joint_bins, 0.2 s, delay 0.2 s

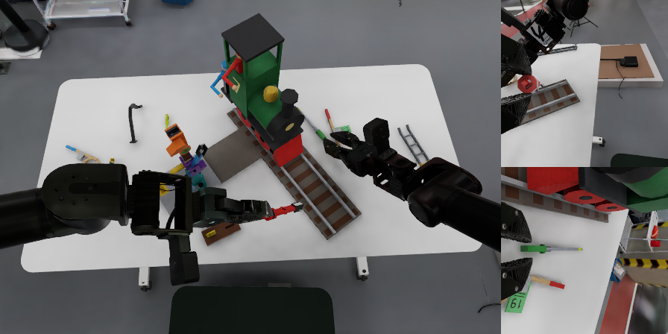R joints -66 -53 107 -76 -78 -10 2, 593 -226 34, 70 46 -55, 55 -83 0, 20. L joints -85 59 -105 -126 -25 -12 -23, 332 -33 201, 10 -77 -63, -4 63 -78, 23. Camera 161 -12 856, 39 1 -92, 0 -100 -1

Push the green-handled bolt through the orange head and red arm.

129 131 128 133 127 127 129 58 128 128 128 128 128 128 128 0
